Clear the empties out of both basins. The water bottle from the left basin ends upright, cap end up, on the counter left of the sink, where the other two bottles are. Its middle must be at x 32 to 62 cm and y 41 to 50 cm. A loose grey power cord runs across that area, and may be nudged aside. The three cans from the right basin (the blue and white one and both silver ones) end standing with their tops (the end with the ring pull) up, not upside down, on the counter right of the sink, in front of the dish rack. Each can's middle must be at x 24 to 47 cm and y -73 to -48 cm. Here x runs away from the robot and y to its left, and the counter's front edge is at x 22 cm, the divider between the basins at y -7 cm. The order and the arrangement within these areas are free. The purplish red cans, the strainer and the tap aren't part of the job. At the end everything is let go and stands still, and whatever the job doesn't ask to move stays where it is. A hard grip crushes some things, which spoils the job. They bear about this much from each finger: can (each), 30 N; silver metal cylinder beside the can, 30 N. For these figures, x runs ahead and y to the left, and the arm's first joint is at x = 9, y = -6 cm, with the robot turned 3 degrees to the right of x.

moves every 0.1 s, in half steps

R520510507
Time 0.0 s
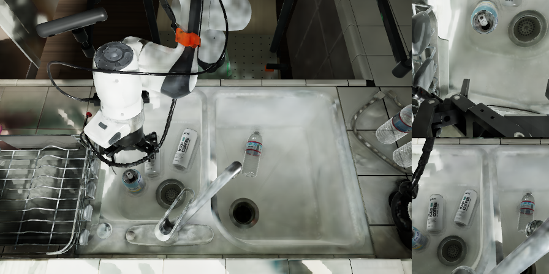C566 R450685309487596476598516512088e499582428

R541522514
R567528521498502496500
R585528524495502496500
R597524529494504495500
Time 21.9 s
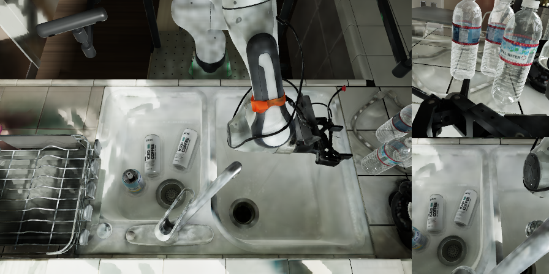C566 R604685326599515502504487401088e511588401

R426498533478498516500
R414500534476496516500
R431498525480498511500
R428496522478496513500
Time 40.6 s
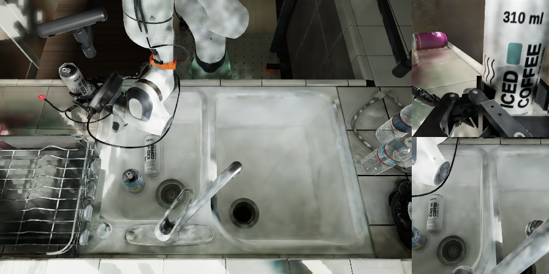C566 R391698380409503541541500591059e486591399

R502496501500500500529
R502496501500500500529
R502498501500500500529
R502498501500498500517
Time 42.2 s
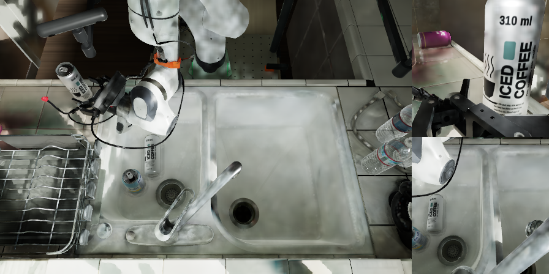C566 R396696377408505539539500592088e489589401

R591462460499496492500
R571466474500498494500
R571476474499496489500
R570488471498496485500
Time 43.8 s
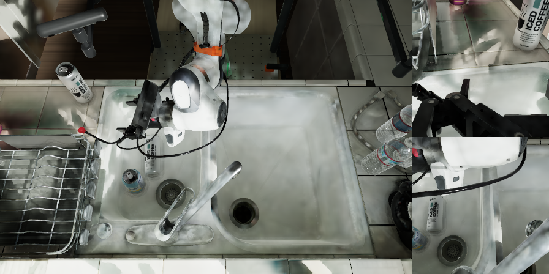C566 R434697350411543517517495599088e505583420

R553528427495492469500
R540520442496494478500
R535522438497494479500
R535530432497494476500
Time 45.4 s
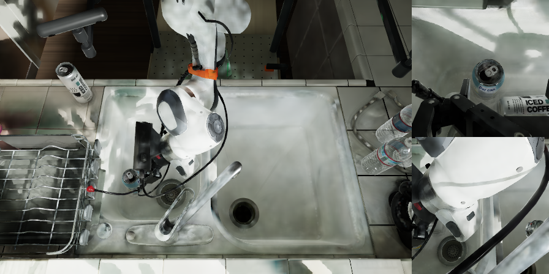C566 R448713316433574496496501600088e499586406

R485544474502506491500
R482542481502506494500
R481542486502506494500
R479540487502506494500
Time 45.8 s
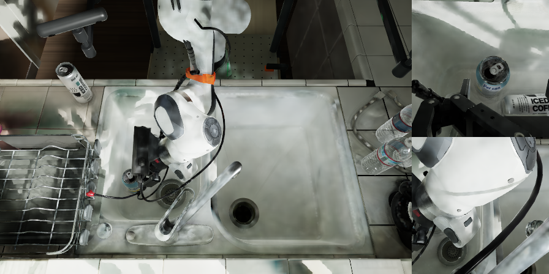C566 R447716314435576496496501600088e498587403

R481540486503506497500
R481538486503506497500
R482534487
R482530487
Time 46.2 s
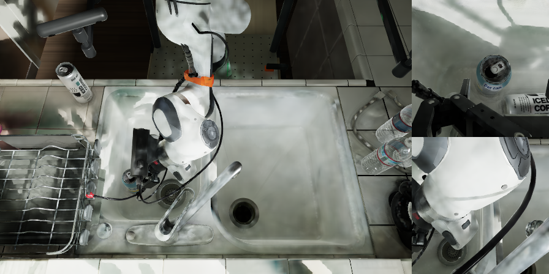C566 R447718314435576497496501600088e498588401

R484526488
R484524488
R484524488
R485524490
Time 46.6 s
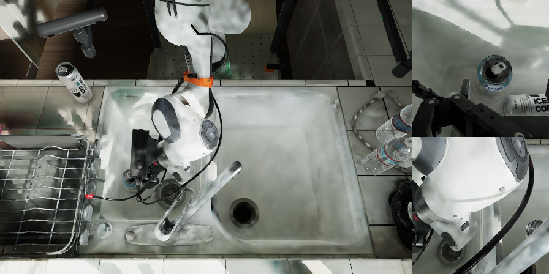C566 R446719313435576497497500600088e497588400

R487522491
R491518492
R497510495
hold
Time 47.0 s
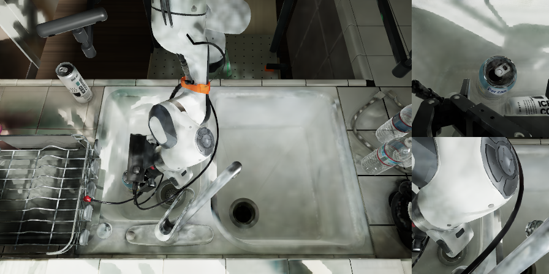C566 R444722312436577499498499600088e496590397

R502496501
R505494504
R503494505
R503494505
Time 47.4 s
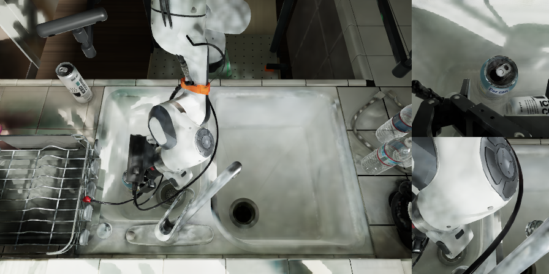C566 R444722312436577499498500600088e496590396

R503494505
R503494505
R503494505
R503494505
R503496505
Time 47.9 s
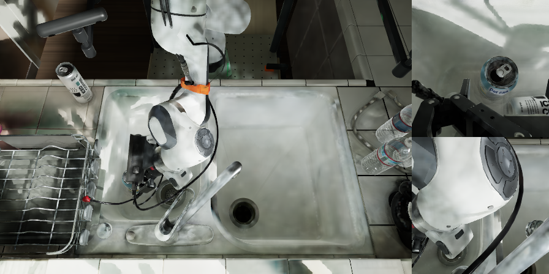C566 R444721311436577499499500600088e496590397

R505498507
R503498505
R505500504
hold
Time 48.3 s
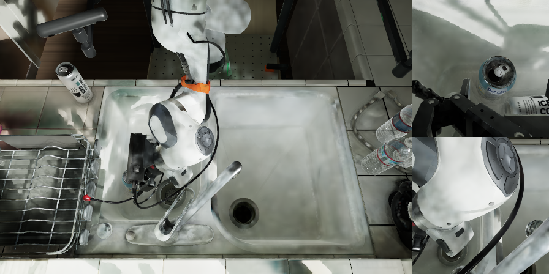C566 R444721312436577499499500600088e496590398

hold
hold
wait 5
R487524499
R474546499
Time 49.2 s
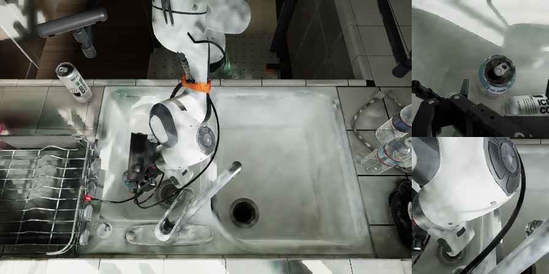C566 R445721313436577499499500600088e496590397

R460572497
R447594494
R441598491
R439598484
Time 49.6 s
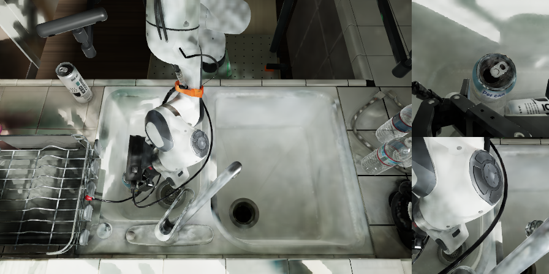C566 R441731315436577500500500600088e493593391

R441594480
R447578478
R455566479
R465544480
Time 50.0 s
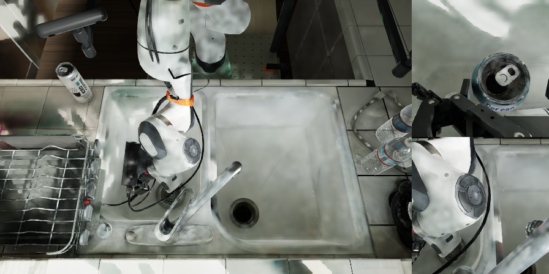C566 R436741314436577501500499600088e489598384

R472528481
R478518483499494502500
R479512484499494502500
R479512487
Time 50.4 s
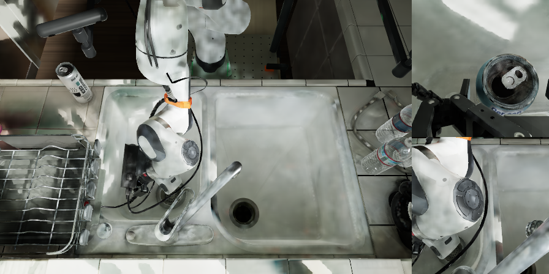C566 R435742313436577500499500600088e488600383

R482514490
R487514494500498500478
R494510495500500500478
R500504497500500500478
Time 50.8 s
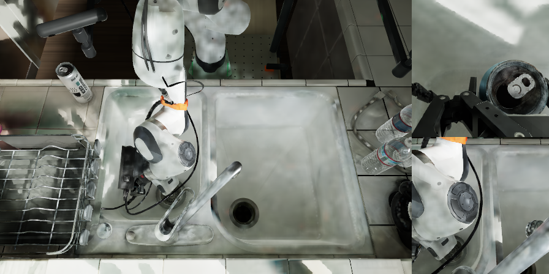C566 R433744312436577499498500600073e487601381

R501498498500500500492
R504498501
R503498503
R503498503
R503498503
R503498503
R503498503
R503498503
R503486503
R505476504
R509452508
R514428515502502501500
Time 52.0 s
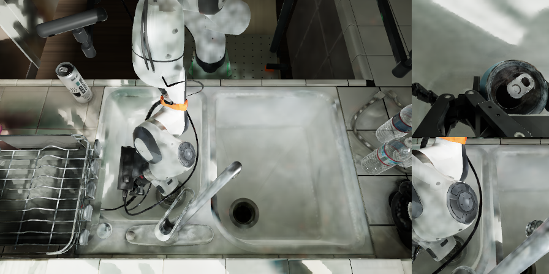C566 R432743311436577498498501600066e488600382

R525406532502506501500
R535390552504508501500
R537400558507510501500
R535414560507508501500
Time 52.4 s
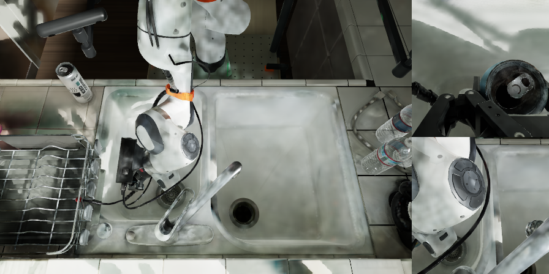C566 R434732313435576498500502600066e491594390

R526444549508506499500
R520468538507504498500
R513486530507504498500
R510492525507504498500
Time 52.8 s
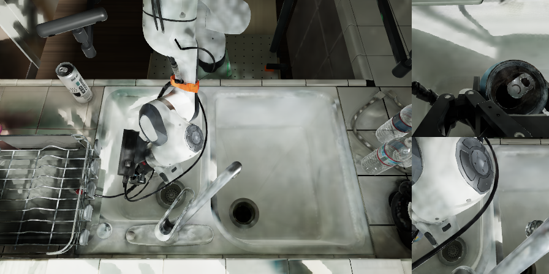C566 R437726317434576499501502600066e493591396

R508492521507504498500
R508490518507504498500
R508490512507502498500
R508490509
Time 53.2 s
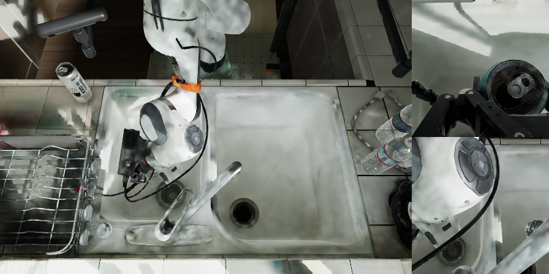C566 R437726318435576502503500600066e494591396

R505492507
R502496504
hold
hold
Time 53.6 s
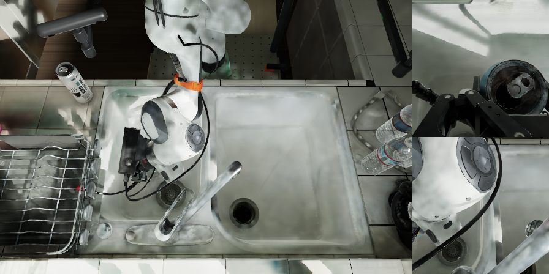C566 R438724319435576503503499600066e494590398

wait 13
R506482511500504500500
R513464525500506500500
R520426550500512503500
R529392573499514504500
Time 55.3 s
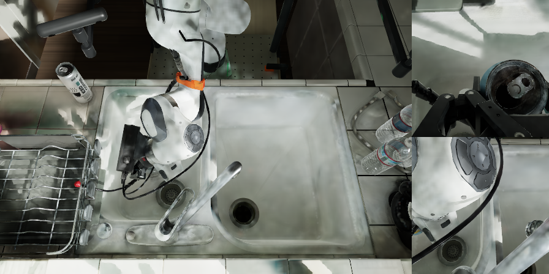C566 R438721322436576507508497600066e496588401

R530368593499516504500
R526358605499516504500
R509358609498518506500
R493362608498518506500
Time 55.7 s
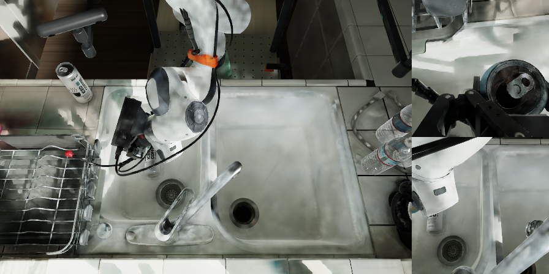C566 R440701335435575515518496598066e502583419

R471372600499520504500
R452378591499522502500
R421394572499524502500
R396406555500526500500
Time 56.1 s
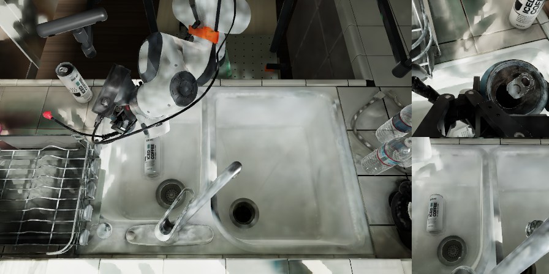C566 R435685347436574522528495596066e506582435

R389430530502526501500
R390450510503524500500
R396468494503522500500
R422484485504516501500
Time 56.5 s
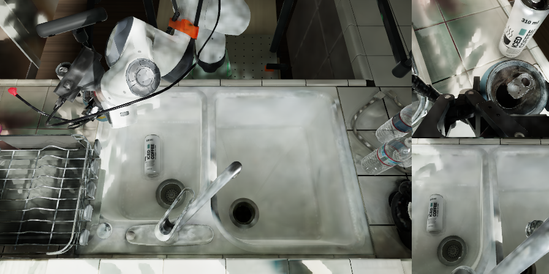C566 R419675353440574530539495592066e505582435

R419494480504514501500
R414498480504514501500
R400496481504516501500
R415496484504514501500
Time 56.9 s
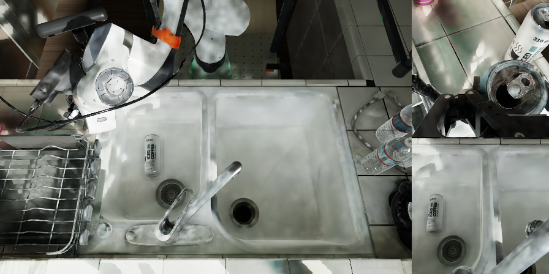C566 R407675351442574535546493589066e500583425

R411500486502514501500
R408504486502516501500
R399504488500516500500
R417504489500512500500
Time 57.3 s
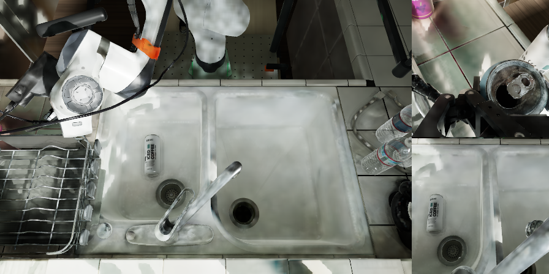C566 R396675351446574540552492585066e495584417

R412510492499512502500
R408516496495512503500
R399520500493514505500
R416516499495510503500
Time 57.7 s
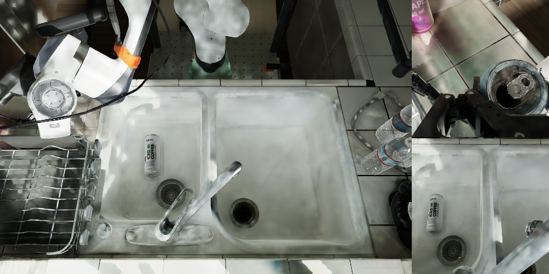C566 R386677352448574542556493582066e491586412

R417524504492510503500
R415532506490510502500
R420532510489510504500
R427540511492508503500
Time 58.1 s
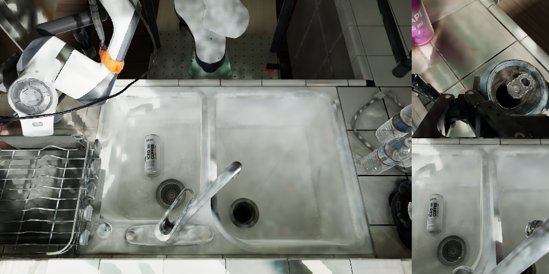C566 R375681355451576542561496579066e486588407

R438542507493506505500
R449542503493504505500
R462534498493504505500
R470530495493504505500
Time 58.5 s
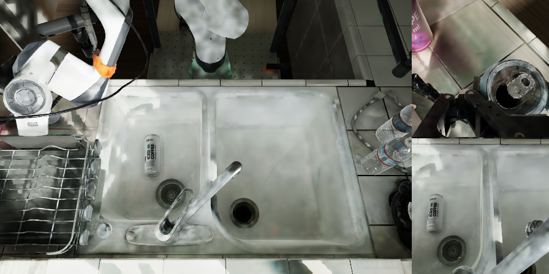C566 R370687357451577541562497578066e483590405

R477526493496504505500
R481524491495504506500
R481524491495504506500
R482522493495504506500
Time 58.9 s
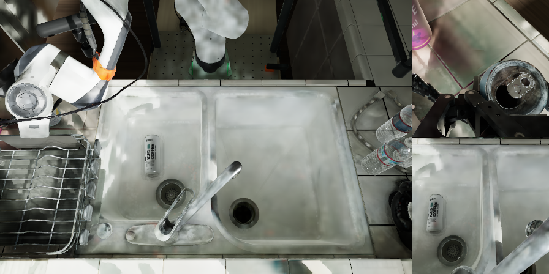C566 R370690357452577541562497578066e481590403

R483522496495504506500
R483524496496504505500
R483520496498504506500
R483516496496504507500
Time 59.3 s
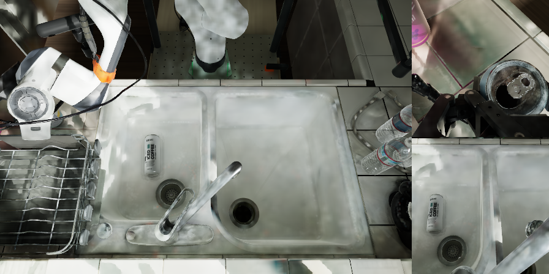C566 R370693357452577542563497578066e481591402

R483510496495502506500
R484508494495502506500
R484508497495502506500
R484508497498502506500
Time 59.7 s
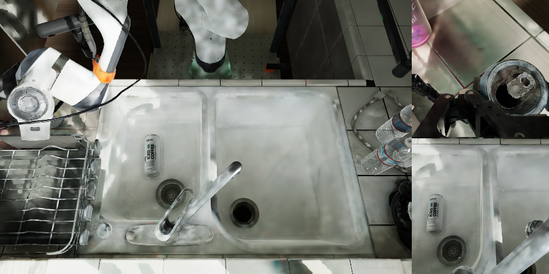C566 R369693356452577541563498578066e481591402

R486508498498502506500
R489506498
R493506496
R494504498
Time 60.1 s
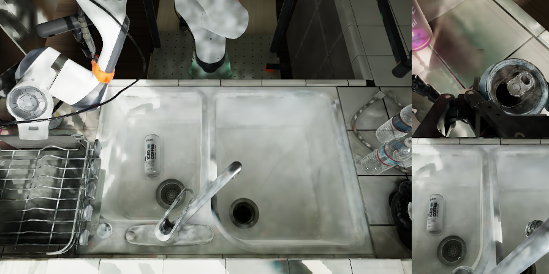C566 R368693356452578540564500577066e480591402

R494504498
R494504498503498503522
R494504498503498503522
R494504498502498501522
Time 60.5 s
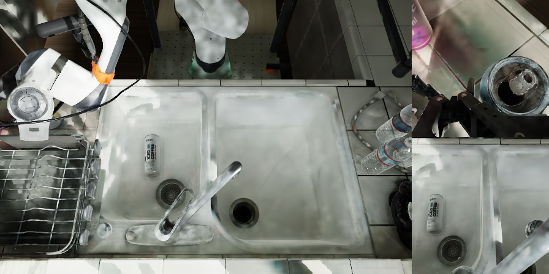C566 R368695356451578540564500577083e480592402

R496498499503498503511
R496488502
R497484500
R502486501
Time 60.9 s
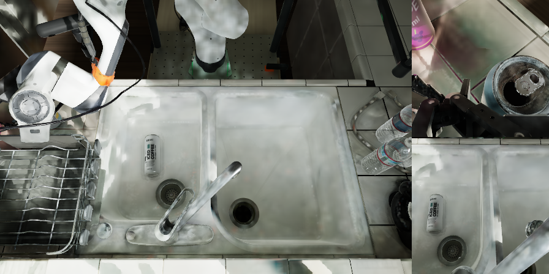C566 R367695356450577541563500577088e479592401

R503490503
R506492505
R508494507
R508494507
R518472497
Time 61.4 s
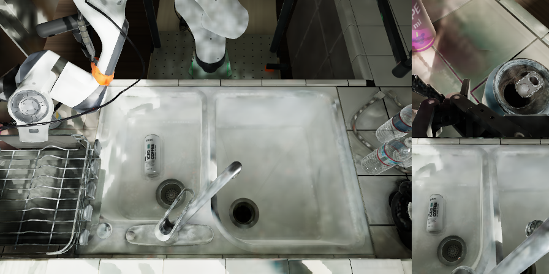C566 R367694356450576541564500577088e480592401

R529452485498502499500
R561428463494508500500
R591414444489516501500
R611438446482522500500
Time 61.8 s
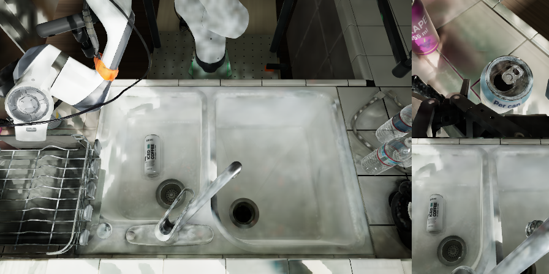C566 R371685353449575542566503575088e483590404

R619468455477526496500
R616494471474528493500
R588512487480522493500
R588524503479522490500
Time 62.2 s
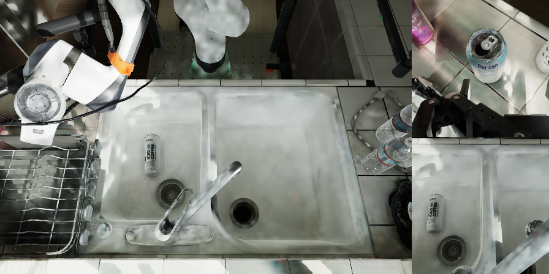C566 R387678347453578540575512566088e489587409

R597532513475522489500
R610536517474524488500
R599530515475518489500
R600532513474518488492
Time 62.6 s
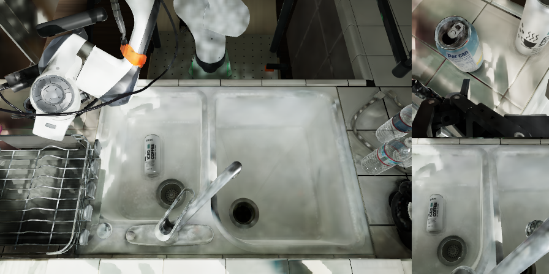C566 R398681350458582538581516556088e493585414

R603540513471518488492
R607548514469520486493
R593542509474516488500
R594546505474514488500
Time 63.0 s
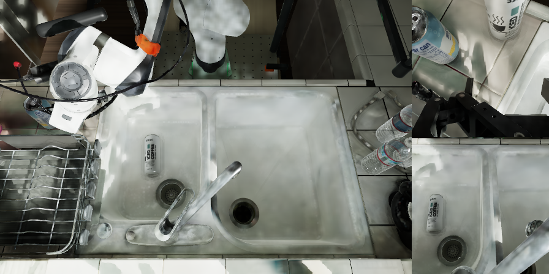C566 R409686353463587533586518547080e496583422

R595552501471516488500
R602560496469518486500
R588552497474514488500
R586554493474514488500
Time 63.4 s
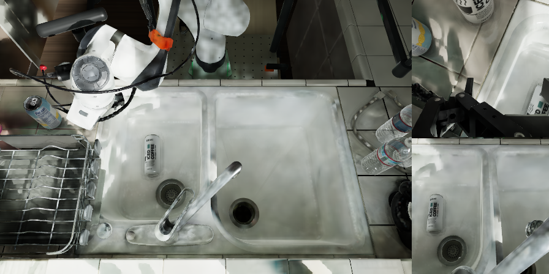C566 R418693354468591527590520540080e499582427

R587558488472514486500
R593564485469516486500
R580554487474514488500
R578556486474514488500
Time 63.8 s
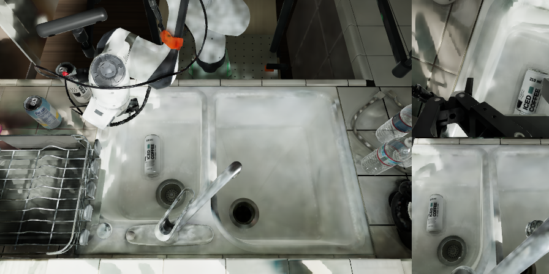C566 R429702353472594519593521532080e501582430

R580560482474516488500
R582568479472516486500
R571556482476514487500
R568560483478514486500
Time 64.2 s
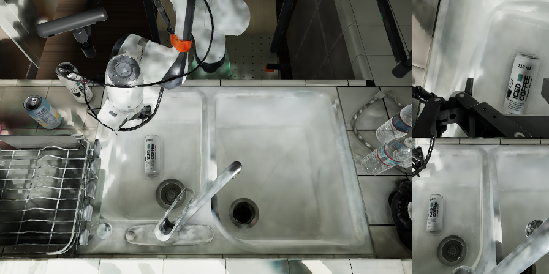C566 R437711352476597511595521525080e501582430

R567564478476516487500
R568574477476518487500
R558566479481516489500
R548570481484514488500
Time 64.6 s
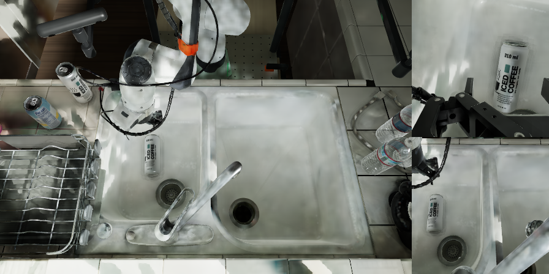C566 R445720350480598503596519518080e500582429

R540568479485514490500
R534566479487512491500
R529560482489512491500
R524552481491510492500
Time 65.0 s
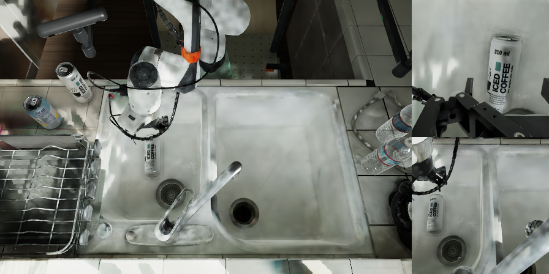C566 R449727349482598499597518515080e498583424

R520540483491510492500
R514534483492510493500
R512530486494508495500
R509528487494508495500
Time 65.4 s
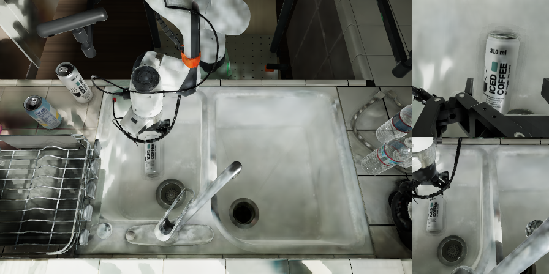C566 R450732349483599498598517513080e496583419

R508528488494508495500
R508528488494508495500
R506528490495508496500
R505522491495508496500
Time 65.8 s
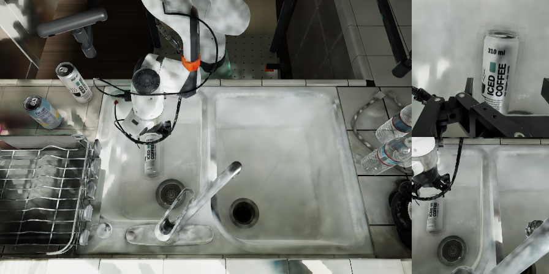C566 R451735348484599497598516512080e495584416

R504516490495508496500
R504512490495506496500
R501508490495506496500
R501508490495506496500
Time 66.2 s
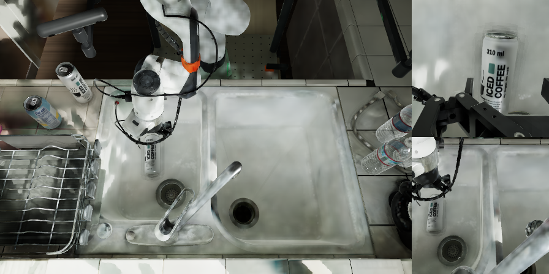C566 R451736348484599497598516512080e494584415

R501508490495506496500
R502508491
R502506494
R500504497
